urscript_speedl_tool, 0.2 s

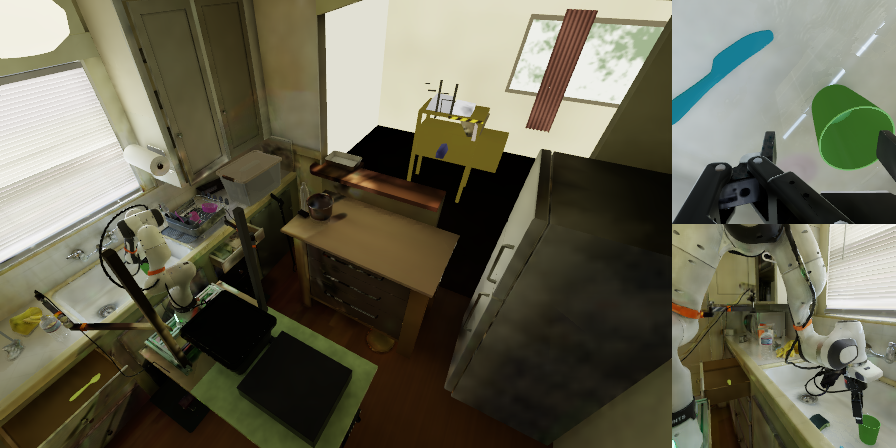R -1314 1624 1496, -12 98 16, -98 -9 -16, 76. Camera 1755, 0 64 76, 100 0 0

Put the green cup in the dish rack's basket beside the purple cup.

speedl(in_tool([-0.033, -0.006, 0.003, -0.02, -0.03, 0.20]), a=5)
rq_move(35)
